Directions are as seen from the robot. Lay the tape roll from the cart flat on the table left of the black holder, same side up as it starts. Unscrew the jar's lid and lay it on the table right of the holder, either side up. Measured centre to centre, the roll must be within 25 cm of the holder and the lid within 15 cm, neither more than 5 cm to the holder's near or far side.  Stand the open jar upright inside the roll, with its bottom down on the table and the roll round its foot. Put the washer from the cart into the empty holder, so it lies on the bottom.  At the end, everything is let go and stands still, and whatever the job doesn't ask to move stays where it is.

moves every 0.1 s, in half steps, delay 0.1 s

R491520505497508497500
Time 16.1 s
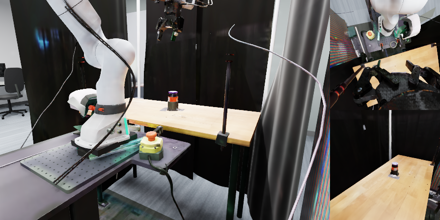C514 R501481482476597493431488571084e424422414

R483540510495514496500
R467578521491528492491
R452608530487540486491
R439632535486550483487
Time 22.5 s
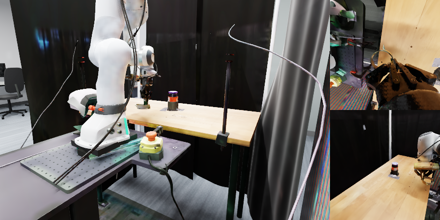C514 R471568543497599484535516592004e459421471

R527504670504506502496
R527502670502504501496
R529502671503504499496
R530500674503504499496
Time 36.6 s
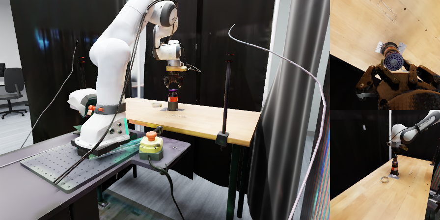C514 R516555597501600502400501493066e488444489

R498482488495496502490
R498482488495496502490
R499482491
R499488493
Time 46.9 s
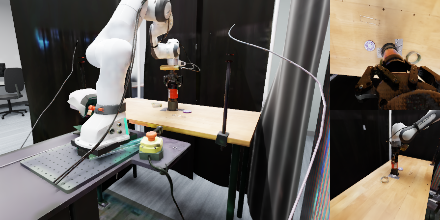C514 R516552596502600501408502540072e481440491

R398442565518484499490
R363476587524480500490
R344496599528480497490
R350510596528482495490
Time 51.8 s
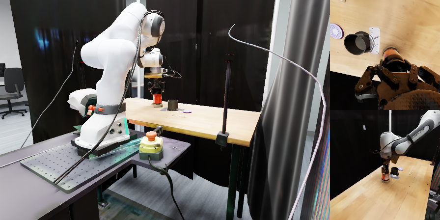C514 R485568619504600503404503527072e473455507

R482518505495496511490
R482516501496496509490
R483512499496496509490
R482510497496496509490
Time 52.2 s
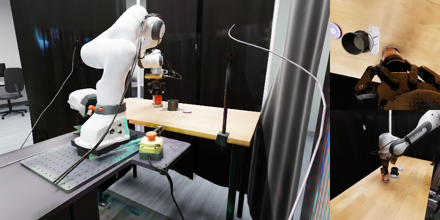C514 R485569620504600501404503527072e474458509

R483510495496496509490
R483510495496496509490
R483510495496496509490
R485510496497496507490
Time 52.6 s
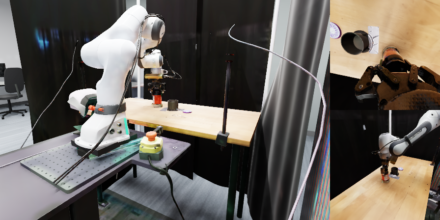C514 R485569620502600501404502526072e474458509

R489510495498498506490
R491510496
R493510497
R494510498
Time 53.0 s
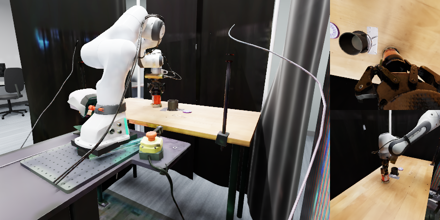C514 R484570620500600500403500525072e473458509

R496510498
R499502497499500502514
R499496497499500502512
R501496498500500500512
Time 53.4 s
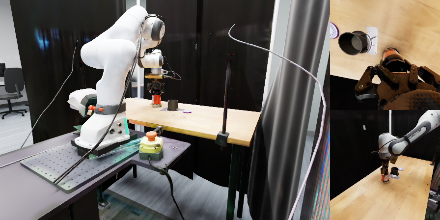C514 R483570620500600500403500525075e473458509

R504492500500500500506
R509464499
R511436500
R513390490
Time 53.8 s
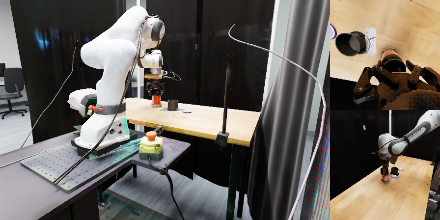C514 R482570620498600499403498525084e473458509

R514352478
R521362422500512496500
R527388370498524495500
R534436319497532497500
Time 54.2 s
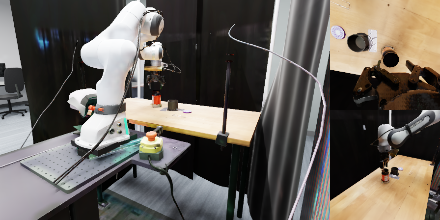C514 R482554619497600500404497527084e472451505

R537472287495538496500
R537492277499542493495
R536502274499542491495
R536504274501542492492
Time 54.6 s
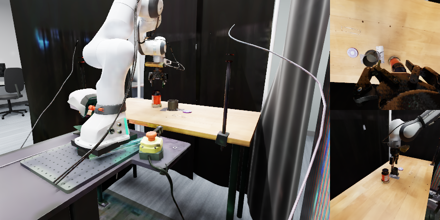C514 R487550595494600497409496542080e470435490

R535504276502542490495
R541502278502544490492
R542502281501544487495
R541502283501542487492
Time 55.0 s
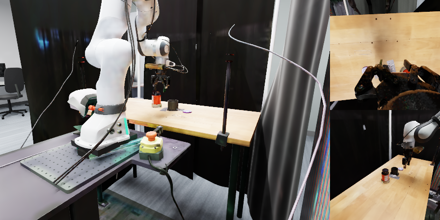C514 R492553567492600496419496558071e464424475

R540502286503542488495
R539504288503540488492
R539504288503538488500
R540506291503536488491
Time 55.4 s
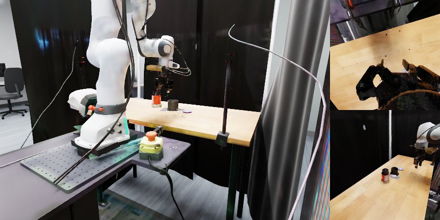C514 R497555540491600496433497574062e456417462

R539506293503536488500
R537506294501536487492
R536508295500536489500
R532508298500536489492
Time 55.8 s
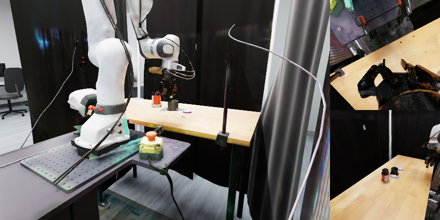C514 R503558512491600497448498585053e448415452

R533510301502536490500
R533510303500536489492
R531512302498536488500
R531514302496534489493
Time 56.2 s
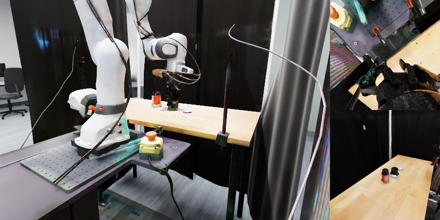C514 R509560485490599499466498594044e442414444

R528516303496532489500
R527520305496530489492
R526526309495530491500
R515558334494534493494
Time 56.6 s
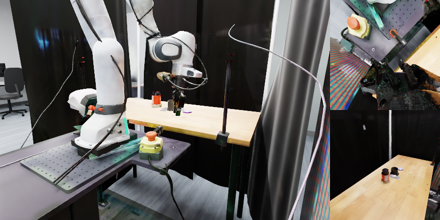C514 R515562457491600500484498599036e441414441

R505590361493540495500
R489612410493532497500
R478620449492522499500
R473606477494512499500
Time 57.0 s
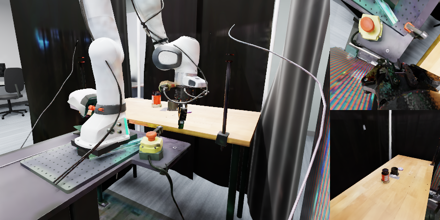C514 R517572438493600501503499600031e453415441

R473586491496508500500
R481554498
R493528501
R501508503
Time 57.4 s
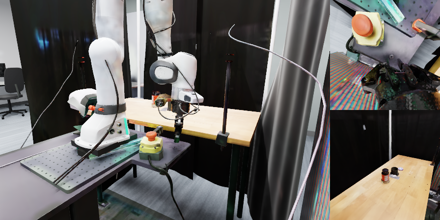C514 R513585436490600499508501600031e471418443

R503498503499498493500
R503496503499498493500
R500496504501498494500
R496496505
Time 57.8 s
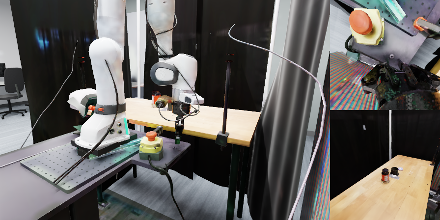C514 R514585436491600499508502600031e473419444

R492498503
R492498499
R493496495
R497496497
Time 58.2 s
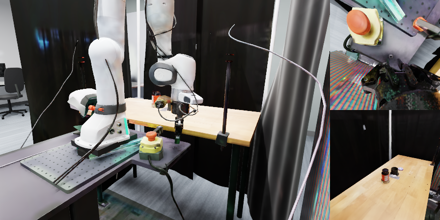C514 R513586437492600499507502600031e473419444

R501494498
R502494501
R501496503
hold
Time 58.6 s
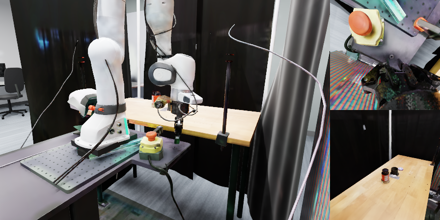C514 R513585436493600499507501600031e473419444

hold
hold
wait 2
R496506498
R494510498499502502500
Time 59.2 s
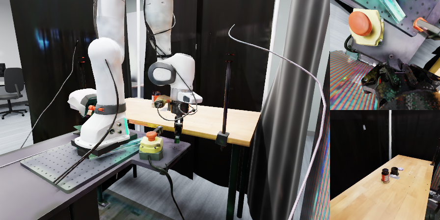C514 R513585436493600499507501600031e472419444

R493516497
R493520497
R493524495
R496528494
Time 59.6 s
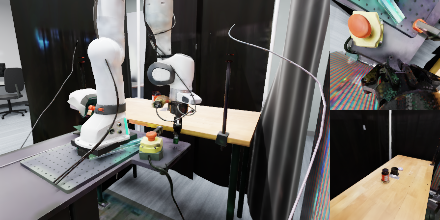C514 R512586437493600500508501600031e473419444

R496530494
R496530494
R498528495
R500524496
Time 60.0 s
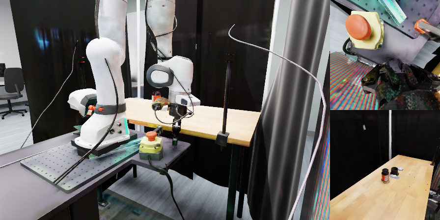C514 R511588436493600500508501600031e476420444

R502522496
R503518497
R505518498
R505516498
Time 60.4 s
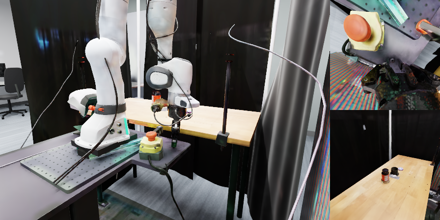C514 R510589436492600499508501600031e478421443

R505516498
R505518498
R507518499
R507518499
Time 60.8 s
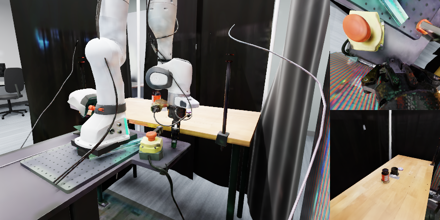C514 R510590436492600499508501600031e478421443

R508518497
R508518497
R508518497
R510518498
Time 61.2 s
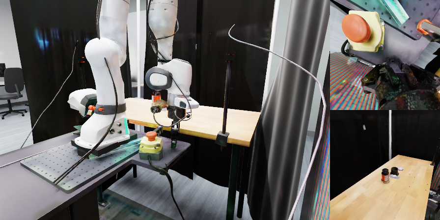C514 R510590436492600499508501600031e479422443

R509518499
R509518499
R512518498
R512520498
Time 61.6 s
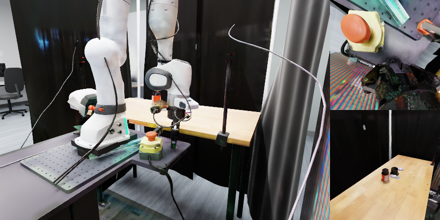C514 R510591436492600499508501600031e480422443

R512520498
R512520498
R512520498
R512520498
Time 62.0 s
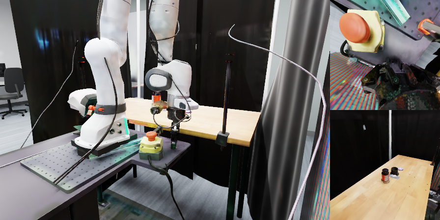C514 R510591436492600499508501600031e481423443

R512520498
R510520498
R509520499
R511518500
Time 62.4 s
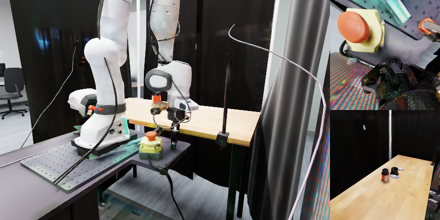C514 R510592436492600499508501600031e482423442

R511518500
R512518498
R512520498
R509520499
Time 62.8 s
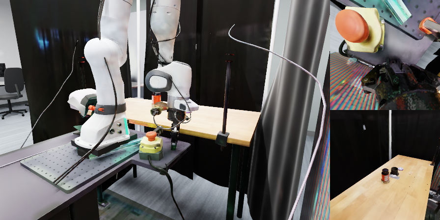C514 R510592436493600499508502600031e483424442

R500500500
hold
hold
hold
R500500500500500500469
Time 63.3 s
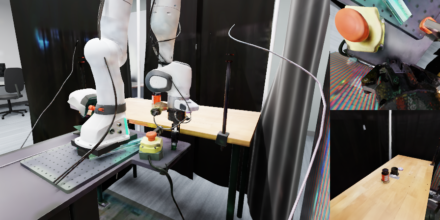C514 R510592436493600499508501600031e483424442

R500500500500500500469
R498500499500500500472
R497496503500500500482e492496503
R495496502500500500482
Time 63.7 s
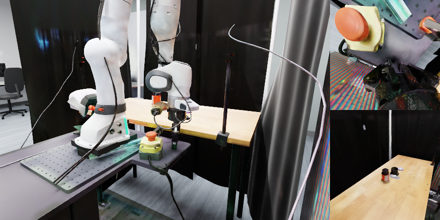C514 R510592436493600499508501600018e483424442

R497496503500500500482
R497496503
R496496505
R496496505
R496496505
R496496505
R496496505
R497496503
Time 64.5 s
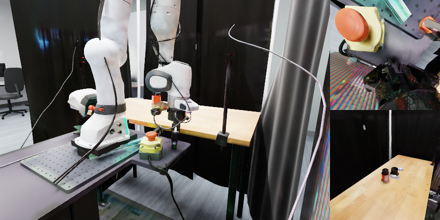C514 R510592436493600499508502600018e483424442

R497496501
R497496501
R500496500
hold
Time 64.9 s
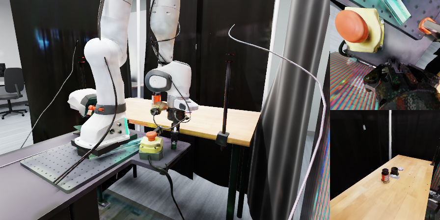C514 R510592436493600499508502600018e482423443

R509474499
R515450500
R522408514502494501490
R530370532502486501490
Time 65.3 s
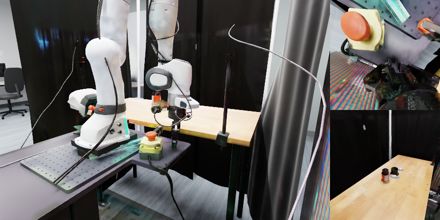C514 R511589436493600499507502600018e477421443

R526360576503476499490
R521362607502470496490
R511400637501468494490
R500436657500466496490
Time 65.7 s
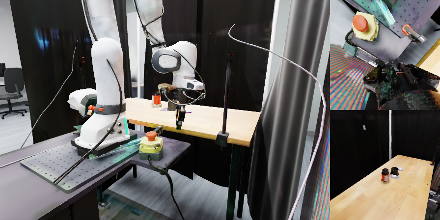C514 R516571448493600500492499600018e453415442

R494468665499468497490
R495486670497468501490
R501492670497468501490
R511494672497470503490
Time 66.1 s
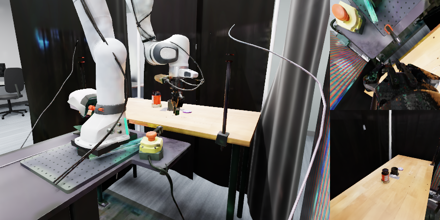C514 R514564474497600500472499596018e443414442

R514498676497470503490
R517502679496470505490
R518506682496470505490
R517508684496470505490
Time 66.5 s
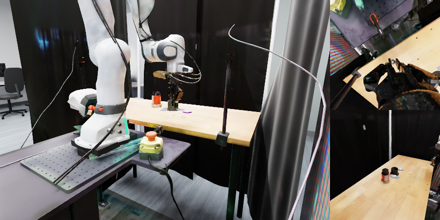C514 R513560500499600501453499588018e448414448

R519510684496470505490
R519512684496468505490
R523514684494468504490
R526516683493468501490
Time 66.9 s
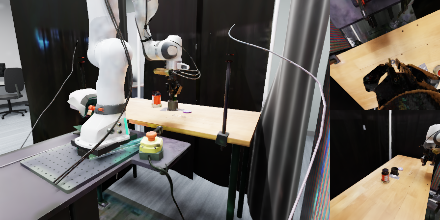C514 R512557528499600502438498578018e456416458

R529518685493468501490
R529520685493468501490
R531520685494468499490e574572621
R535522687494466499490e569582623
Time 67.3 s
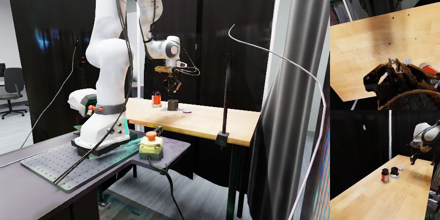C514 R511555555499600502424497565018e464422470

R538526686493464497490
R543532684493464497490
R548576656492470494490
R552620631492474494490
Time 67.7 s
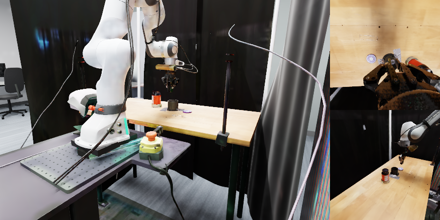C514 R509553583498600504413496549018e470430484

R552652581491484496490
R552666542491492496490
R551644518493496495490
R552618511497498492490
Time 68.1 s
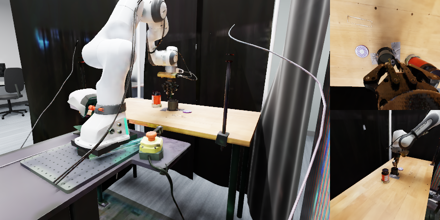C514 R510568595496600501409496542018e476443497

R547582507498500490490
R500500500500500500490
R500500500
hold
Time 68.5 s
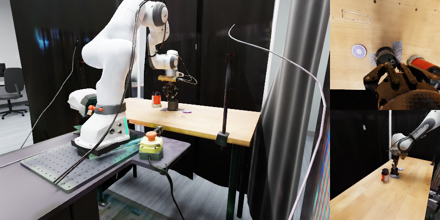C514 R509572596496600502409496541018e477446499

R510506491
R515516485
R517522481
R517522481
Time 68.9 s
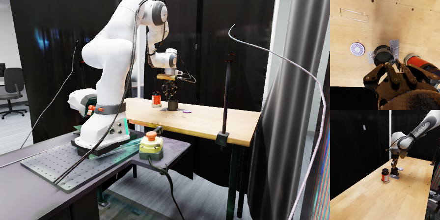C514 R508569598496600503409495540018e477445498

R516518487
R511514494
R506508501
R502504505
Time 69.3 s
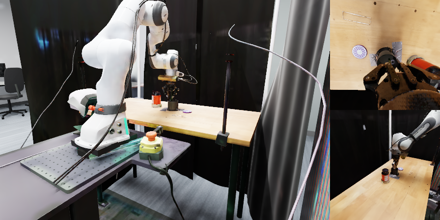C514 R510572595495600501409495541018e477446498

R501500507
R501498507
R501498507
R515498506
R527498503498500495490
R538500499496500494490
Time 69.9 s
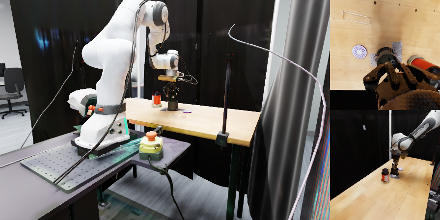C514 R511572596496600501409495542018e478446499

R544500495494500493490
R542508494494500493490
R537516496494500493490
R525526498496500494490
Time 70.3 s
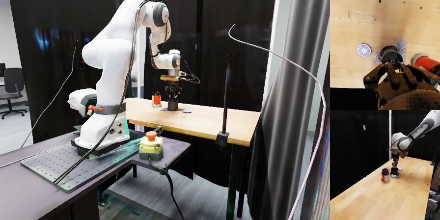C514 R516572595498600500409498542018e479447499

R516534498
R509538499
R507538503
R507538505
